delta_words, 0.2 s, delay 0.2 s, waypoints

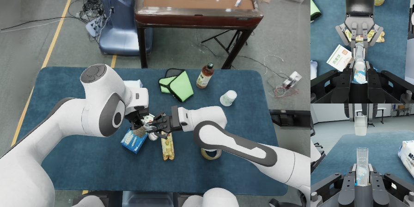R -30 757 193, -94 34 -8, -5 9 99, 20. L -63 657 198, 27 96 -8, 5 -10 -99, 19. Camera 918, 0 92 38, 100 0 0

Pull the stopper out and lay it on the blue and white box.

R down 1 near 1 tipnear 1 close 20 L left 3 up 4 away 1 tipleft 1 close 18
